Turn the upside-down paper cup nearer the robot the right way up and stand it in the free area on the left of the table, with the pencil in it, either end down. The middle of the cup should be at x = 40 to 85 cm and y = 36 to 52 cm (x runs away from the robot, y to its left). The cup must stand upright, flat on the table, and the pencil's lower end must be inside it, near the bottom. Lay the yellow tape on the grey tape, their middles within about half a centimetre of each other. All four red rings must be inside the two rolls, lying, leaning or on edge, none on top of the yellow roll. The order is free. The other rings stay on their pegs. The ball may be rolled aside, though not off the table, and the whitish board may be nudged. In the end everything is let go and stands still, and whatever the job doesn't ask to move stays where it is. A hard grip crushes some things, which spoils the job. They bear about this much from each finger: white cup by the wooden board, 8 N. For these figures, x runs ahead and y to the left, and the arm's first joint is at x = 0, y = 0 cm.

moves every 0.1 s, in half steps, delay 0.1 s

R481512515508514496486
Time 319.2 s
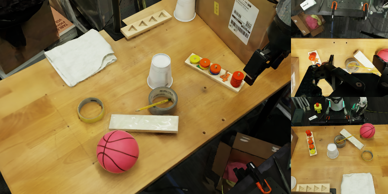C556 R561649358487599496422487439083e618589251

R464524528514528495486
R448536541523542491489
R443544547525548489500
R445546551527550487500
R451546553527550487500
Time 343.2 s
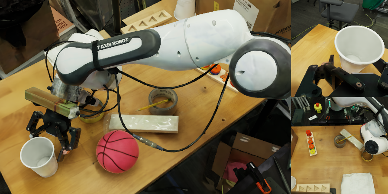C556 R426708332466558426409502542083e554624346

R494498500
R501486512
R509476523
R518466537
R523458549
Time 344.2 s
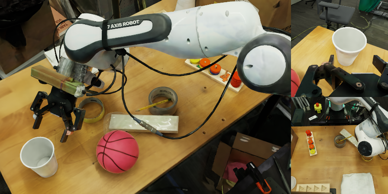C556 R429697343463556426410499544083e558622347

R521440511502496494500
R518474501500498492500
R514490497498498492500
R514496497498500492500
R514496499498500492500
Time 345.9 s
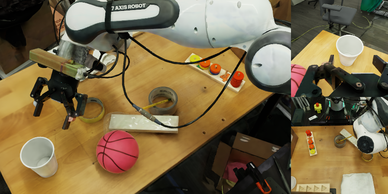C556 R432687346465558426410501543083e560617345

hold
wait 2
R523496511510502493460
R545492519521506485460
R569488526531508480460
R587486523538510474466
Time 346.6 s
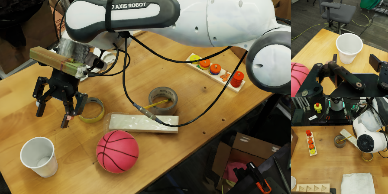C556 R433686348466562429410501544066e561614343

R599490524542512472475
R603498524544512470484
R605508524544514470493
R603512524544514470500
R603516524544514470500
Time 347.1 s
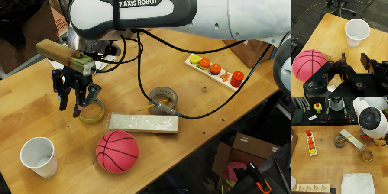C556 R447681353474580446413505550037e566599331

R603518524544512472500
R603520524544512472500
R601522526542512472500
R601526526542512472500
R599528524542512474500
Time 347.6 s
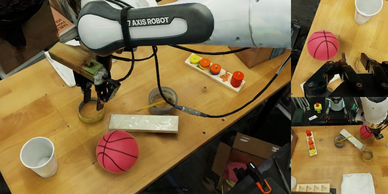C556 R463681359486594469418507557037e570589317

R597532524542510474500
R595536521542510474500
R591540519542510474500
R589542517540508474500
R566538508529504482500
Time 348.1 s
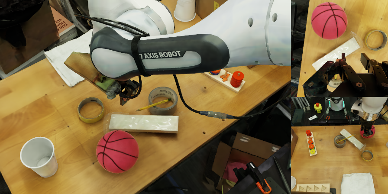C556 R479683366500600492424505565037e573583305

R558540507527504486500
R552540509525502487500
R552542509523502487500
R538536502517500489500
R532536500515500491500
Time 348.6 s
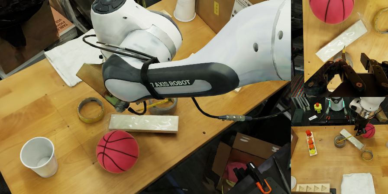C556 R488687369511599507428503569037e574582299

R526534497512498493500
R524536497512498495500
R522536497510496495500
R520534497510496495500
R520532497510496495500
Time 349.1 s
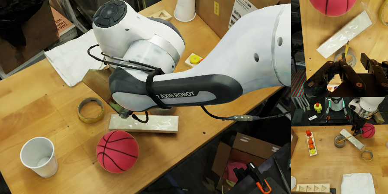C556 R492689370515598513429502571037e575581298

R518532495510496495500
R516530493508496496500
R511528491506496496500
R507524490504494498500
R505522490502494498500
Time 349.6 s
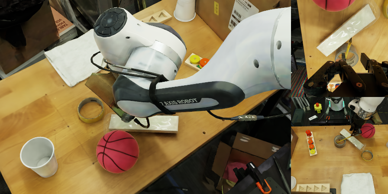C556 R495691371518597517431501572037e575581297

R503522490502494500500
R503522490502494500500
R502520492
R502512494
R500504496
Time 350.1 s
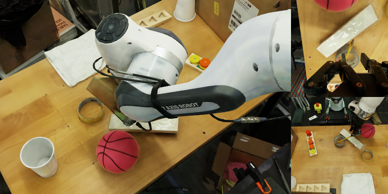C556 R496693371518597518429500571037e575581297

hold
hold
hold
hold
hold
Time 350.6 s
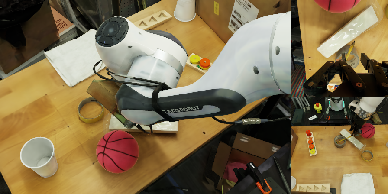C556 R495693370518597519429500570037e575581296

hold
R504526506
R506550508
R507564510498502500500
R505570510
R501560510
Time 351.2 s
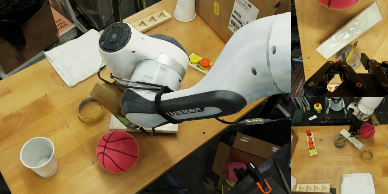C556 R497698371518596519428500570037e575581298

R497548510
R496536508
R496528508
R496520506
R496514506
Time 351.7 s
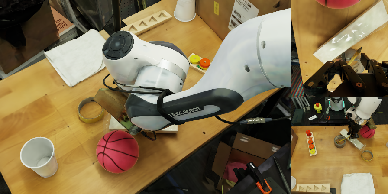C556 R498705372518597518429500570037e574583303

R496512506500502500464
R496510506500502500464
R496510504500502500467
R496512504498502502476
R496510502498502502485
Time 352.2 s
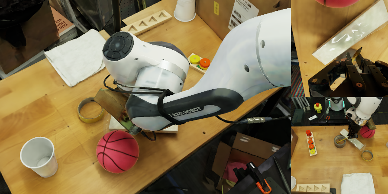C556 R498705372518597519429500570016e574583303

R496508502498502500493
R496508500498500500493
R496508500498500500493
R496508500
R496508500
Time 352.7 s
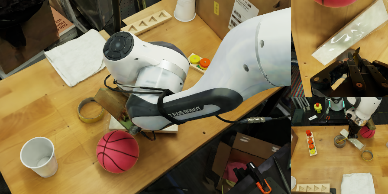C556 R498705372518597519429499571007e574583303

R496508500
R496508500
R490488493
R485468485
R479434481
R477400477
R478368471492500506493
R480348465485498509493
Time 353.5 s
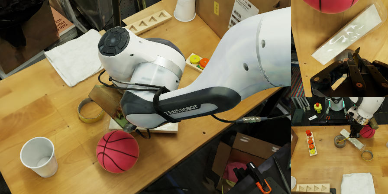C556 R494700371517597518430499572007e574582302

R478340457477496519493
R475340448471496524493
R484382459477494519493
R496424468485494511493
R501464474492494504493
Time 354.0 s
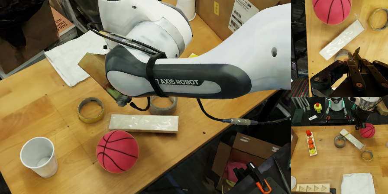C556 R489677367505600507431498573007e577580291

R503482474492494502493
R503486476492494500493
R505486478494494500493
R505484482
R503484488
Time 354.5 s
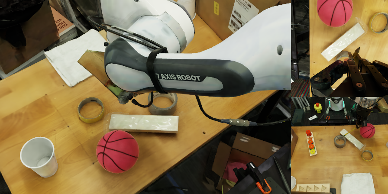C556 R489675365504600504430500571007e578580290

R502486494
R502492498
hold
hold
R500504502
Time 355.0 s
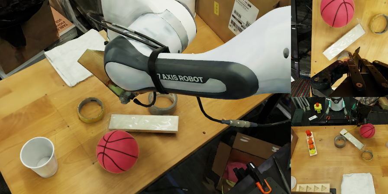C556 R489673364503600504429500571007e578579288

R500504502
R500504502
R500504502
R500504502
R500504502
R500504502
R500504502
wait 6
R480494497498500504493e498502508
R429480482493500512493e490504528
R358460456487500523493e475510553
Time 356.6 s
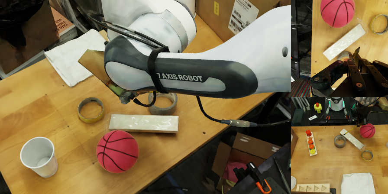C556 R489673364503600503429500571007e577580289

R286444426478500533493e451520579
R237440397470500538493e424534596
R298460422474502527493e433530578
R293470412471502524493e409542577
R290480396469504520493e392554566
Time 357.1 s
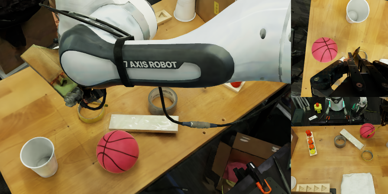C556 R455663348484598491428495569007e570583298

R279482373467504518493e377564553
R299490370471504514493e378566537
R349498401479504509493e401556522
R407500449488504503493e435540514
R449498485492504502493
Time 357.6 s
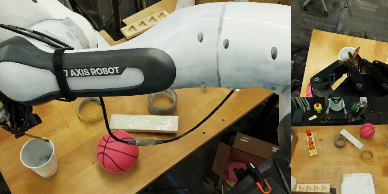C556 R423661326475594475428499569007e555590305

R474494501496506500493
R486494501496504500493
R492496496
R494496492
R494500492
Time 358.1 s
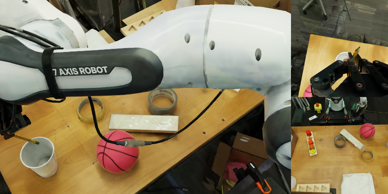C556 R419661326473593474429499570007e551593306

R496500494
R498502496
hold
hold
hold
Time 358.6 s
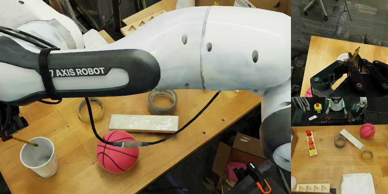C556 R418661325474593473429500571007e550593306

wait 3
R500526500
R500554500
R500578500
R500594500
R500600502
R502598500
R502588500504498504493
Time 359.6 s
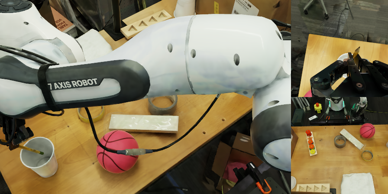C556 R418674325475593472430503572007e548595307

R504580500504498506493
R504562500504498506493
R504548500506496506493
R504534500506496506493
R504524502506496506493
